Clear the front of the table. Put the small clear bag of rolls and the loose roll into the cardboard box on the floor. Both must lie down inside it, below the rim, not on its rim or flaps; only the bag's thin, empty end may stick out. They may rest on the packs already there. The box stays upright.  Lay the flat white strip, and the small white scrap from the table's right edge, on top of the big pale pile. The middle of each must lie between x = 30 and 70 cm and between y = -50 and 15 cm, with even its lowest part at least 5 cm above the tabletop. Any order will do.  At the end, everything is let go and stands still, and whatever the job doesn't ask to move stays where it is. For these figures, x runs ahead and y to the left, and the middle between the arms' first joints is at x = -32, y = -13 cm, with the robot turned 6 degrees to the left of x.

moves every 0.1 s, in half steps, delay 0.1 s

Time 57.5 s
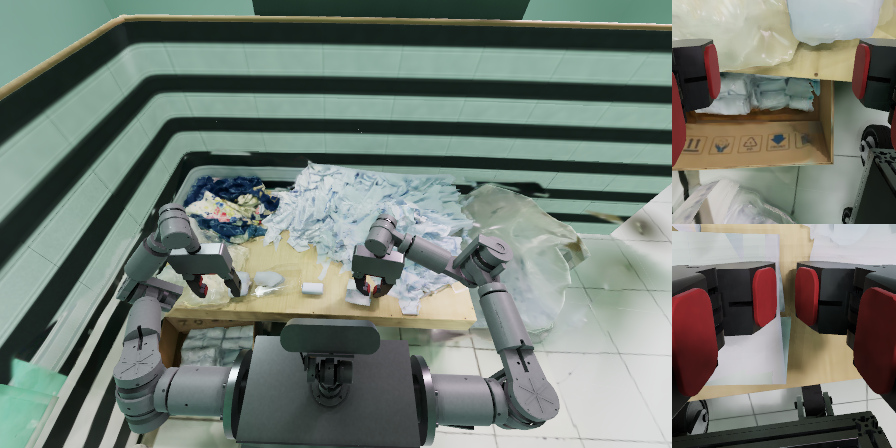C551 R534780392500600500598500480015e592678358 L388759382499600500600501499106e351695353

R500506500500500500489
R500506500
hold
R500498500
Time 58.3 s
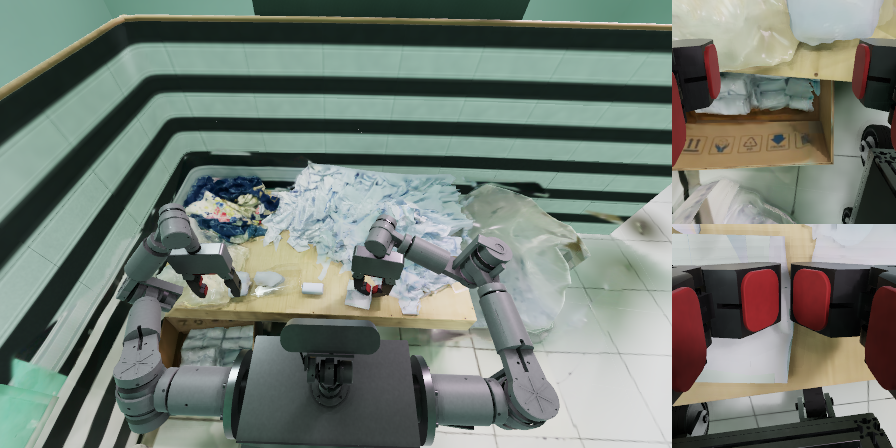C551 R534781393500600500598500480002e592678358 L388759382499600500600501499106e351695353

R500478500
R500478500
R500478500
R500478500
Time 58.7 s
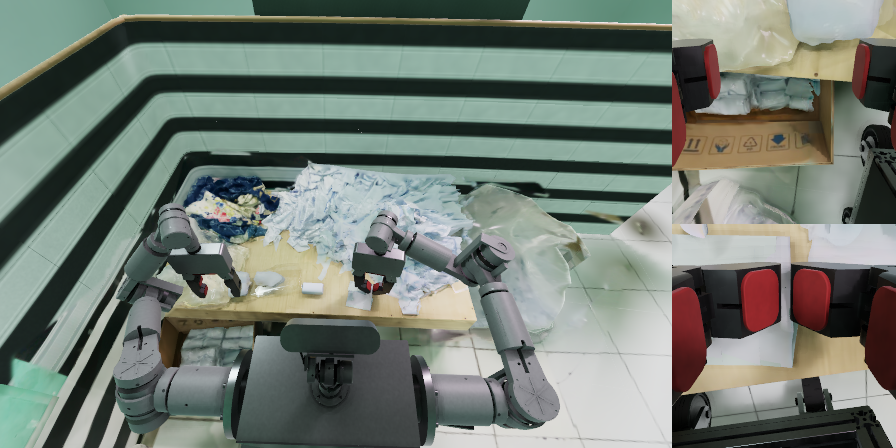C551 R534776393500600500598500479002e592675358 L388759382499600500600501499106e351695353

R500478500
R500486500
R500496500
hold
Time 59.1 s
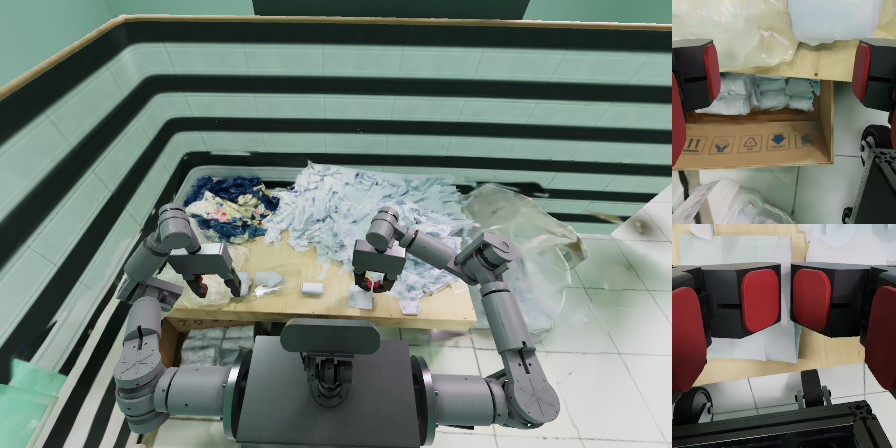C551 R534773393500600500598500479002e592673357 L388759382499600500600501499106e351695353

hold
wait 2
R498488504502502501498e504494500
R494458513507508504498e512476499
R487420522514516507498e521454494
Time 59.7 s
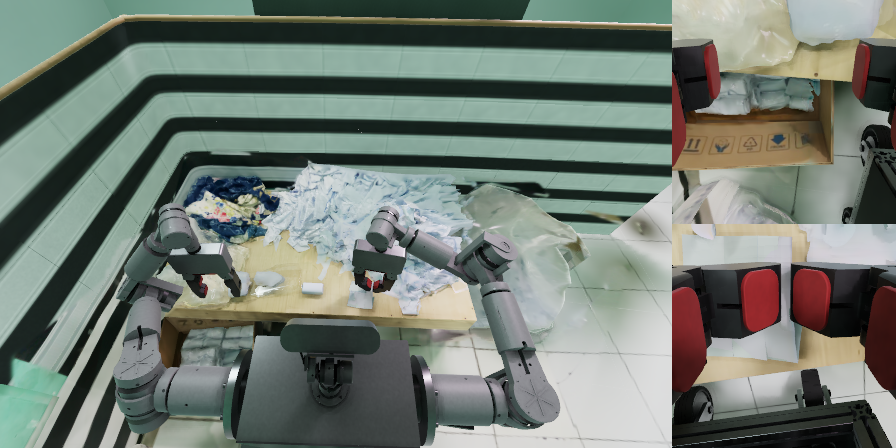C551 R534771393499600501598501479002e592672357 L388759382499600500600501499106e351695353

R484386528520520510498e528434489
R485362526526524511498e533418483
R488348521530528512498e537410474
R493346510529528514498e539408466
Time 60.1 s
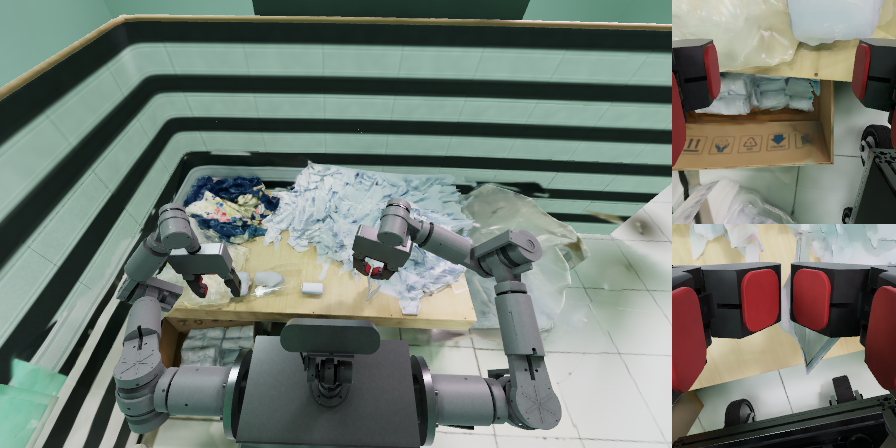C551 R530746398494598517593512465002e597658354 L388759382499600500600501499106e351695353

R500352500529526514498e539414461
R504368491527522513498e536422458
R507390486523518511498e531436460
R509418487517516511498e523452467
